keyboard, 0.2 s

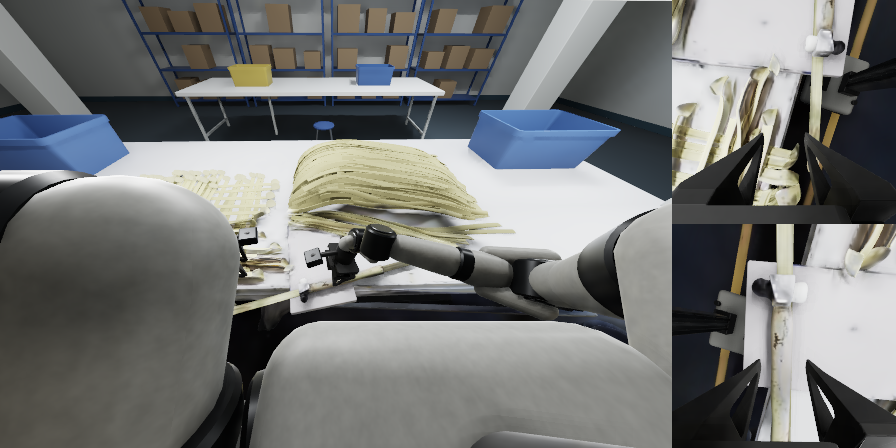R -7 520 290, -32 94 -11, -29 1 96, 54. L -262 465 287, 33 94 10, 29 0 -96, 50. Base. Camera 586, 0 71 70, 100 0 0

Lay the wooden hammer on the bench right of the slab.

R> a3 f18 L> x1
